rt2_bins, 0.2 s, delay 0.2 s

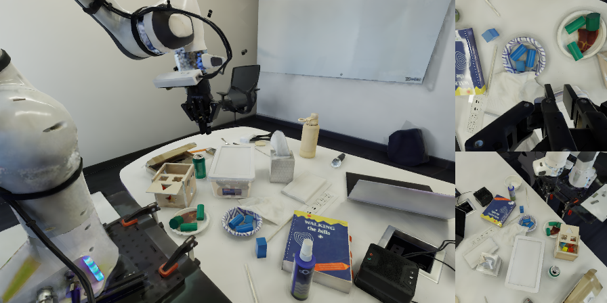R 392 34 394, 4 -12 -99, -25 96 -12, 17. Camera -3 -463 626, 63 64 -44, 71 -71 -3

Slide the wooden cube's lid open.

0 132 165 107 132 131 143 255
